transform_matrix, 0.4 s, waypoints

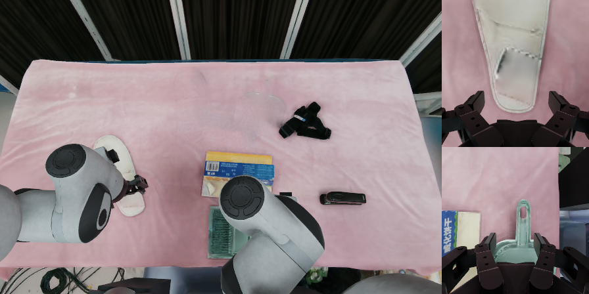R 242 -111 101, 0 -21 -98, -100 -1 1, 52. L 302 266 45, -1 -1 -100, 49 -87 0, 85. Camera 158 -19 834, 37 3 -93, 5 -100 -1
right matrix: 0.013 -1.000 -0.005 0.242 -0.977 -0.012 -0.212 -0.111 0.212 0.007 -0.977 0.101; gripper: 0.052
left matrix: 0.874 0.486 -0.006 0.302 0.486 -0.874 -0.005 0.266 -0.008 0.001 -1.000 0.045; gripper: 0.085

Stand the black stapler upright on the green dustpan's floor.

left matrix: 0.866 0.501 0.002 0.296 0.501 -0.866 -0.006 0.264 -0.001 0.006 -1.000 0.049
